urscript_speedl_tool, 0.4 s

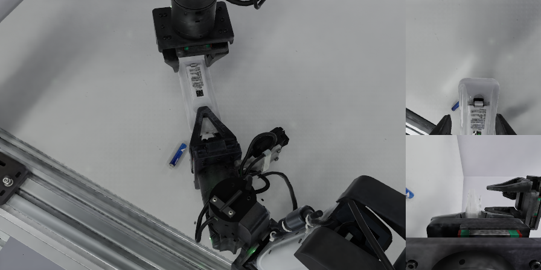R 7 608 354, -19 2 98, -1 -100 2, 22. L -14 569 433, -4 100 4, 98 3 18, 43. Camera 703, 1 88 47, 100 -1 0

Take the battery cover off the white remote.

speedl(in_tool([0.000, 0.000, 0.000, 0.00, 0.00, 0.00]), a=5) # right
rq_move(255) # right
speedl(in_tool([-0.001, 0.001, 0.022, -0.01, 0.00, 0.00]), a=5) # left
rq_move(143) # left
